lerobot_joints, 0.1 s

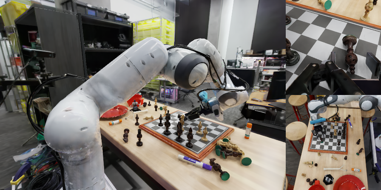R joints -25 53 20 -73 31 90 49, 637 57 37, -32 78 -54, 92 38 0, 52. Camera -103 -384 399, 64 73 -26, 75 -66 0
{"j1.pos": -25.1, "j2.pos": 52.7, "j3.pos": 19.5, "j4.pos": -72.9, "j5.pos": 31.2, "j6.pos": 90.5, "j7.pos": 48.7, "grip.pos": 62}

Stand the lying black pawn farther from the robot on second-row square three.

{"j1.pos": -24.9, "j2.pos": 52.7, "j3.pos": 19.5, "j4.pos": -72.8, "j5.pos": 31.1, "j6.pos": 90.2, "j7.pos": 48.7, "grip.pos": 57}
